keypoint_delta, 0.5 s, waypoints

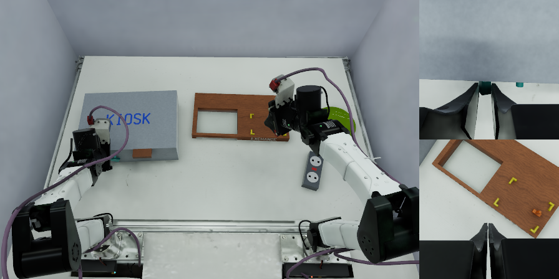R 179 783 503, -49 59 65, 83 8 56, 0. L -350 911 433, -14 75 64, 99 14 5, 15. Camera 976, 0 87 49, 100 0 0

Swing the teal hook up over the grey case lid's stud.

R500500500 L525480502503499498512503498
